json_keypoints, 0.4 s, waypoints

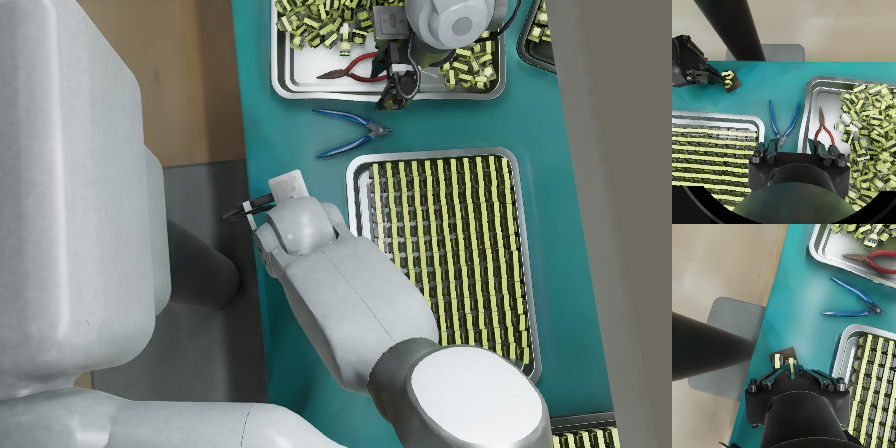R 217 22 33, -6 20 -98, 97 26 0, 7. L 354 200 103, -26 0 -97, 0 100 0, 51. Camera 255 -144 1098, 2 15 -99, 99 -11 0
{"right": {"points": [224.0, -2.5, 150.0, 204.2, 18.0, 32.7, 230.5, 25.0, 32.6]}, "left": {"points": [385.3, 200.6, 219.3, 354.3, 235.9, 103.3, 354.4, 164.9, 103.4]}}

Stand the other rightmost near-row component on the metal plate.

{"right": {"points": [224.0, -2.4, 148.3, 205.2, 18.6, 31.0, 229.6, 25.1, 31.0]}, "left": {"points": [385.2, 200.5, 219.3, 354.2, 236.4, 103.3, 354.3, 164.3, 103.4]}}
